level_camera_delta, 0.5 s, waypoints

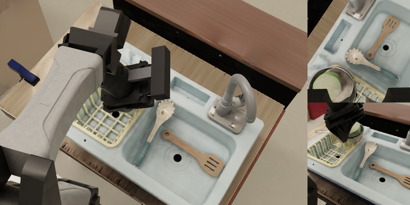R -60 733 343, 42 91 7, -2 9 -100, 30. Camera 867, 0 91 42, 100 0 0

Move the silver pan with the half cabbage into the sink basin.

R514523509503499498499
